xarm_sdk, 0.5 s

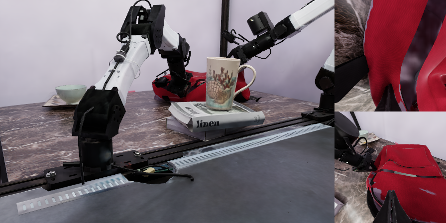R 338 -229 157, 71 49 -51, 57 -82 0, 4. L 403 -78 29, 35 -43 -83, 39 -74 55, 0. Camera -552 563 269, 83 -49 -25, -51 -86 -1
right.set_servo_cartesian([337.9, -229.3, 156.6, 179.9, -59.4, 34.8])
right.set_gripper_position(32)
left.set_servo_cartesian([402.6, -77.7, 28.7, 146.6, -5.4, 31.4])
left.set_gripper_position(0)

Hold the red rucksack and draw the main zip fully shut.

right.set_servo_cartesian([332.1, -258.6, 149.1, 180.9, -57.7, 42.8])
right.set_gripper_position(0)
left.set_servo_cartesian([398.5, -72.0, 17.9, 148.6, -5.2, 31.2])
